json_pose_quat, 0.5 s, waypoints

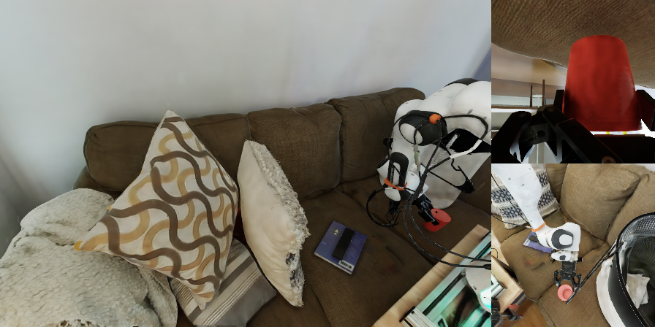R 243 -412 113, -71 -42 -56, 50 -87 2, 72. Camera 85 724 881, 68 -45 -58, -52 -85 6
{"arm": {"position": [0.243, -0.412, 0.113], "rotation": [0.129, 0.854, 0.224, -0.452], "gripper": 0.072}}

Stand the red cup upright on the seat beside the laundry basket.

{"arm": {"position": [0.238, -0.434, 0.099], "rotation": [0.141, 0.847, 0.235, -0.456], "gripper": 0.032}}
